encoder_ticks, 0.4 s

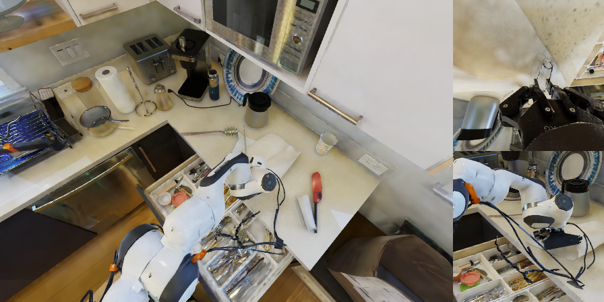R joints 7 35 -5 -90 53 133 -99, 755 136 32, 26 56 -79, -91 41 -1, 24. Camera 329 -133 991, 41 35 -84, 65 -76 0
2125,2448,1991,1019,2652,3561,921,24

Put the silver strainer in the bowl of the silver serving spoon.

2128,2432,1985,1008,2639,3546,939,0
